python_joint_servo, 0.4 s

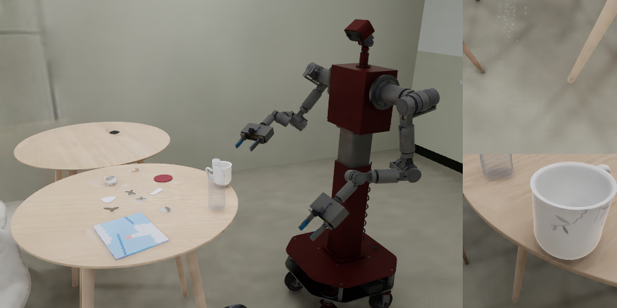R joints 120 -74 42 93 9 -34 -154, 514 -158 162, 79 51 -34, 54 -84 -1, 74. L joints -78 -89 105 -102 19 44 -24, 468 371 -36, 75 0 -66, 2 -100 2, 74. Torso joints 166. Base. Camera 1296 1618 830, -35 -87 -34, -93 37 0
right.servo_j([2.102, -1.287, 0.737, 1.616, 0.149, -0.601, -2.682])
right.gripper.move(0.074)
left.servo_j([-1.360, -1.561, 1.840, -1.785, 0.335, 0.766, -0.415])
left.gripper.move(0.074)
torso.move(0.166)
base.move(0.000, 0.000, 0.000)

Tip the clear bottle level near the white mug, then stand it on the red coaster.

base.move(0.015, 0.005, 0.022)
